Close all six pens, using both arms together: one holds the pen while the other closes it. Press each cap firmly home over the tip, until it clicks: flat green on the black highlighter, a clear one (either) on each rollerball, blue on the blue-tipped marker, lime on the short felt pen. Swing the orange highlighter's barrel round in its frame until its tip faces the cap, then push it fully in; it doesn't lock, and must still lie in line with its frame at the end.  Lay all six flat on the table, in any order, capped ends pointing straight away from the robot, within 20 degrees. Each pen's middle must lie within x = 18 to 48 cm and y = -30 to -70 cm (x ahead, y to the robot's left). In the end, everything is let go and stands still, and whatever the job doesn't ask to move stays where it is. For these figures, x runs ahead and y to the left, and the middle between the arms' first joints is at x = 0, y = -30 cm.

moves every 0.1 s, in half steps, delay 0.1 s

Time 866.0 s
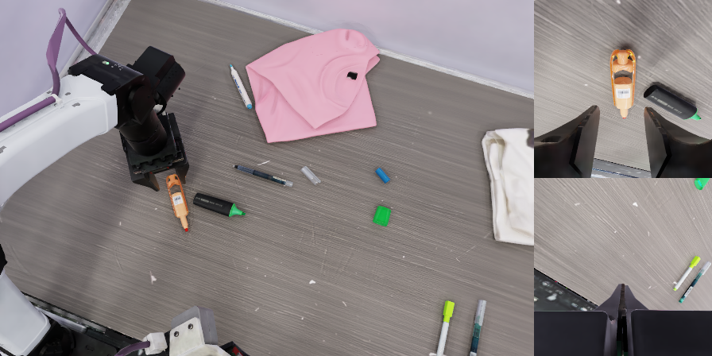C570 R498650241519575564578449536000 L452675312500600501595500532042

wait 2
L499518509
L498532513500498500500
L499536515
L495544510
L492546503
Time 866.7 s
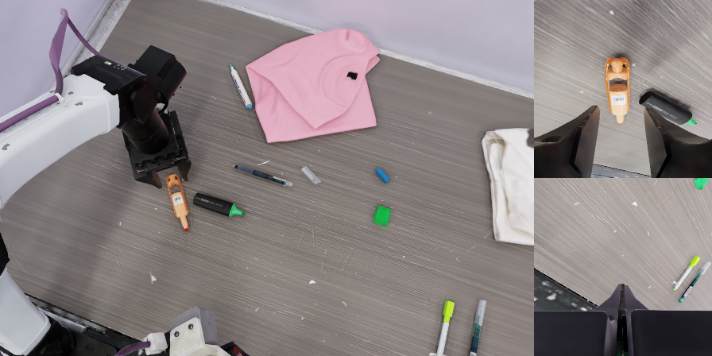C570 R498650241519575564578449536000 L452677314501600502595499533042

L493544498
L494536496
L495534498
L495534498
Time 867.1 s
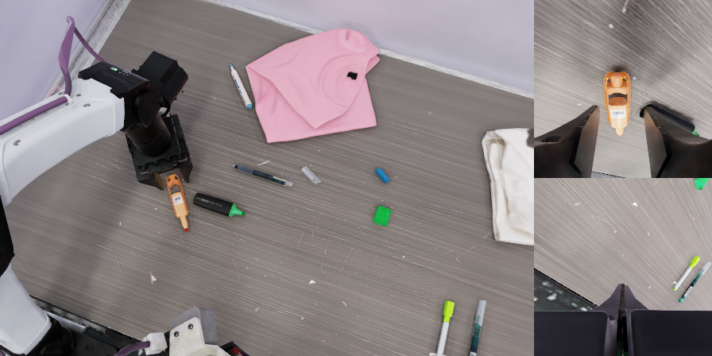C570 R498650241519575564578449536000 L452681314501600502594499533042

L494536496
L494534494494498502500
L494532494494498502500
L494528496
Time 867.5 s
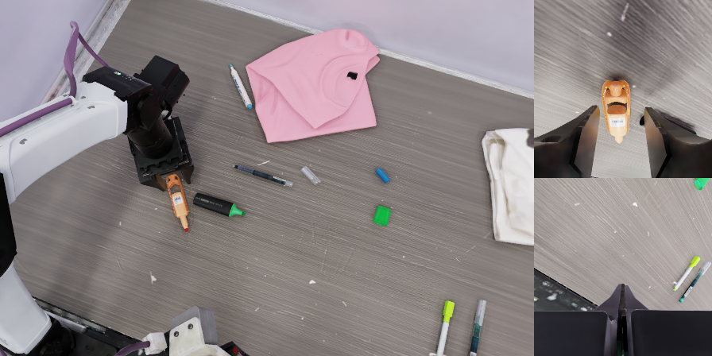C570 R498650241519575564578449536000 L452683314501600503594499533042

L492526495
L492522495
L491520493494498502500
L491518493494500502500
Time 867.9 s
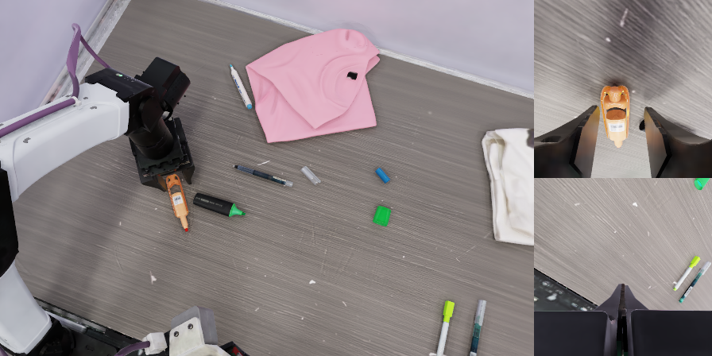C570 R498650241519575564578449536000 L453684314501600503594498533042

L493518492494500502500
L493516492
L496510495
L499504498
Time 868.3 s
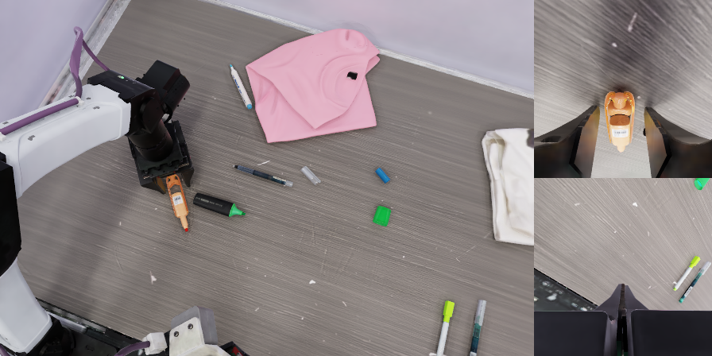C570 R498650241519575564578449536000 L451687314500600500594500534042

hold
hold
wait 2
L499498498500500500460
L499498498500500500460
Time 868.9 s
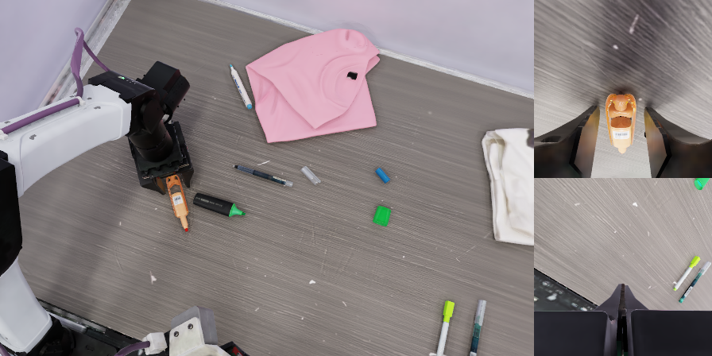C570 R498650241519575564578449536000 L451687314500600500594500533036

L499476498500500500471
L499452498500500500476
R502526512 L517436489500504500476
R504554524 L534420483502510499476
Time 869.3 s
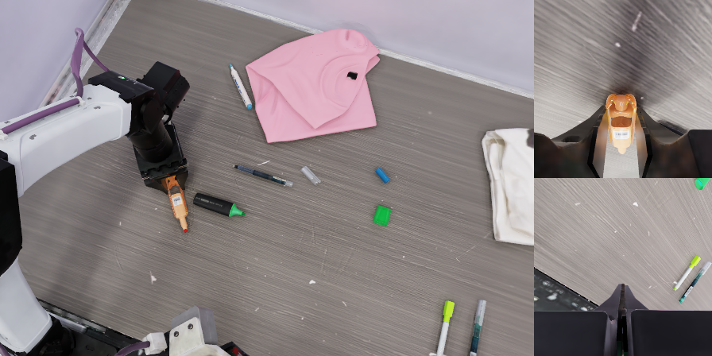C570 R498650241519575564578450536000 L451686313499600499594501533025

R507580536 L551410475506514498490
R509576531 L544422474506512498490
R506574540 L551434465504516499490
R504576547 L556444461504516499490
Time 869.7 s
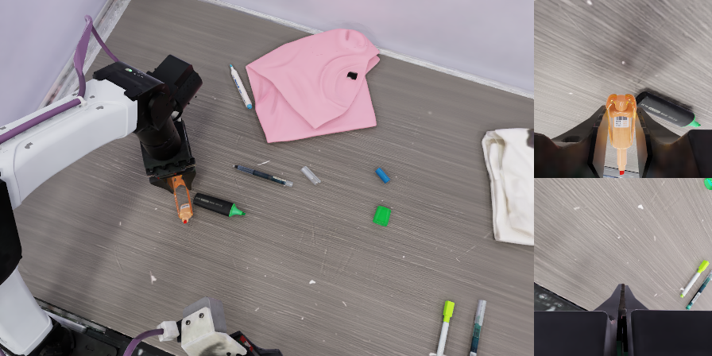C570 R499657244519575563579450536000 L456679311499600499596501526025

R510590556 L568450454504518499490
R510578545 L560454461504514499490
R501552532 L563458462504514499490
R495528515500494500500 L565460462504514499490
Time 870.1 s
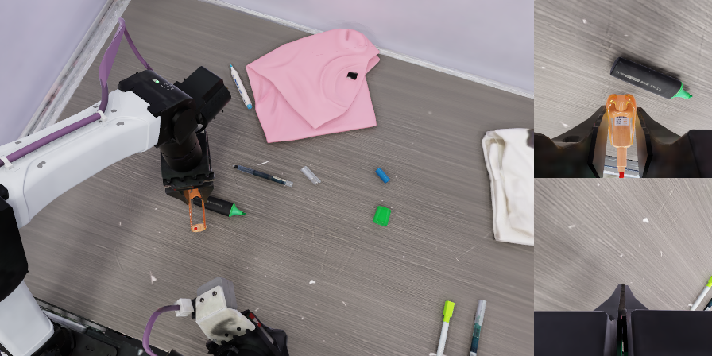C570 R501667250519575563579450535000 L465675304499600499599501515025

R498518507 L575464454504518499490
R506520504 L585472446504522499490
R508520504 L581480443502522499490
R510520503498498494500 L577488447501520502490
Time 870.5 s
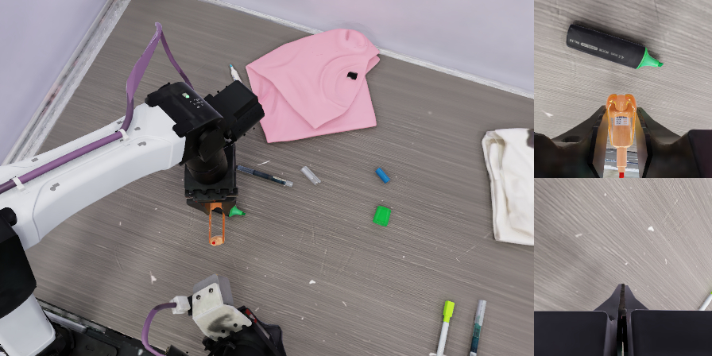C570 R499668251517575564580451536000 L476672297501600501600499503025

R511518500 L577490447499518503490
R509514501 L579490448501520502490
R504508501 L578490446501520502490
L578492444501520502490
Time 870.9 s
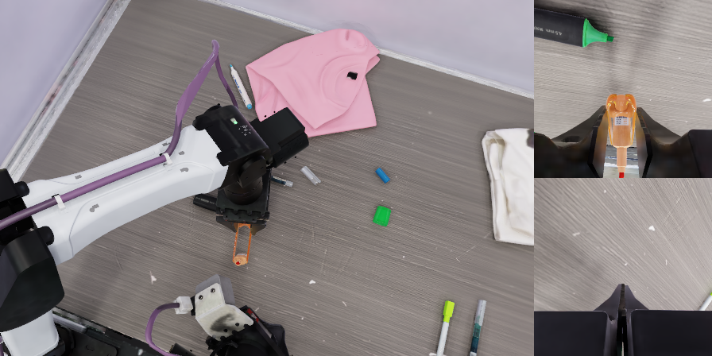C570 R500670251518575564578450537000 L488672290501600501599499489025

L576496445501520502490
L571496449501518502490
L552496460501512502490
L541498466501510502490
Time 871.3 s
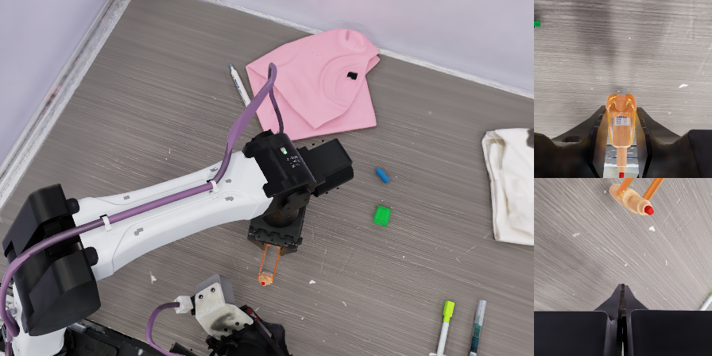C570 R500670251518575564578450537000 L500673282501600501597499477025

L532500471501506502490
L531500474500506500490
L531502474500506500490
L527500475502506499490
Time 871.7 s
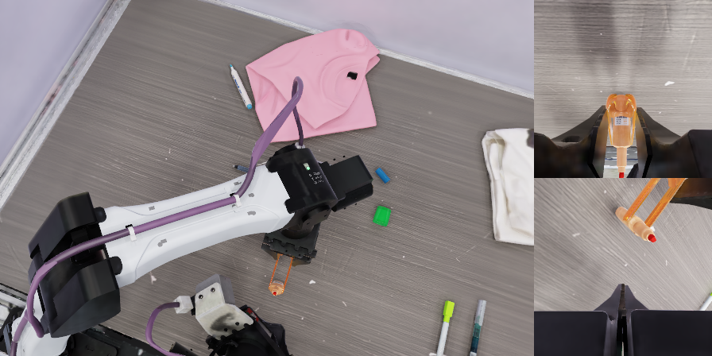C570 R500670251518575564578450537000 L504675279500600500596500472025

L527496480
L525494480502504499490
L528494483501504497490
L526496484502504499490
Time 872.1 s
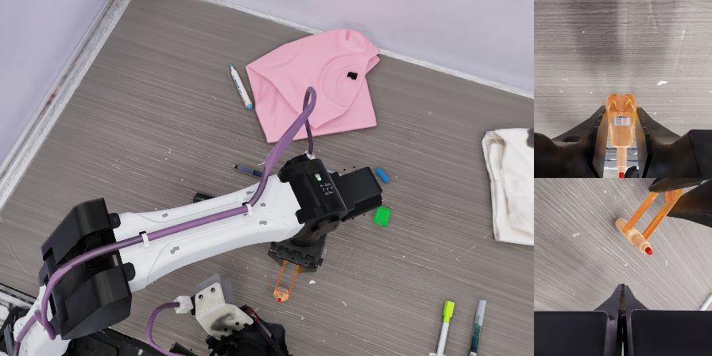C570 R500670251518575564578450537000 L507677277500600500595500469025

L522496484
L515492484
L512490487
L507486489
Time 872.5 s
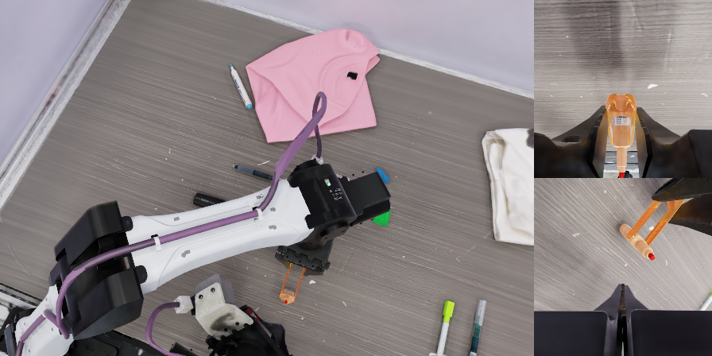C570 R500670251518575564578450537000 L509678276500600500595500468025

L507486491
L507488491
L507488491
L507490491
L504494492
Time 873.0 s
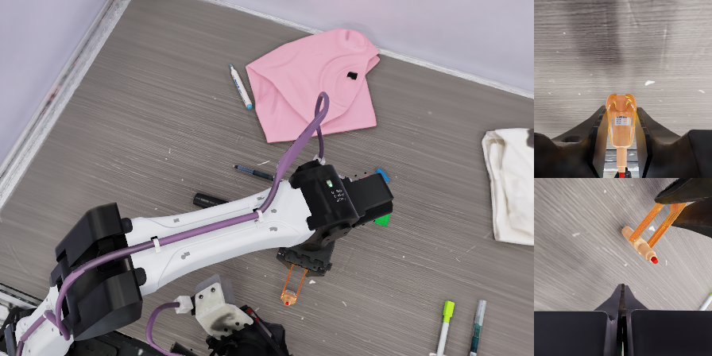C570 R500670251518575564578450537000 L510677275501600501594499467025

hold
hold
hold
hold
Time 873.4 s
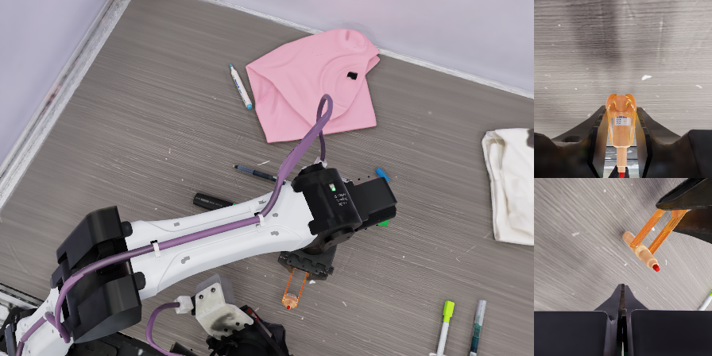C570 R501670251518575563578450537000 L510676274500600500595500467025

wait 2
R506498517
R513498536
R516498551
R513498559
R507498559501494504500
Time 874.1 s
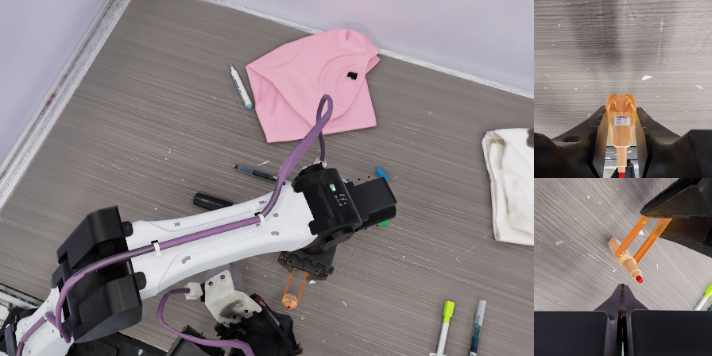C570 R504670256521575563578449535000 L510676274500600500595500468025

R501498561502492506500
R494506547504492505500 L501512502
R486516531504494505500 L499524503
R480526516502494506500 L501536502
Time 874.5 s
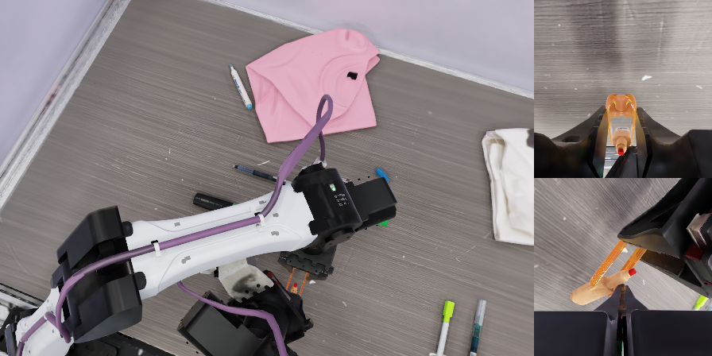C570 R507671263522575562578448535000 L510676274500600500595500468025

R484534508502494506500 L496546501
R487526505502494506500 L497546503
R488516502502496506500 L498540507
R478508487502496506500 L499534509
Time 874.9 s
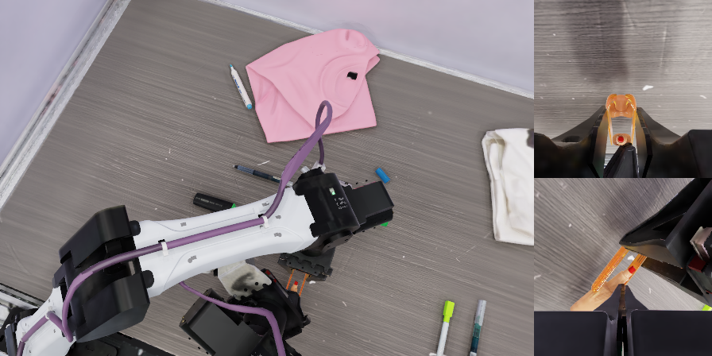C570 R507675264521575563577448536000 L511680274500600500595500468025

R473510467502496506500 L499532509
R472514451 L496532508
R469516439 L495534508
R474512439 L494528506
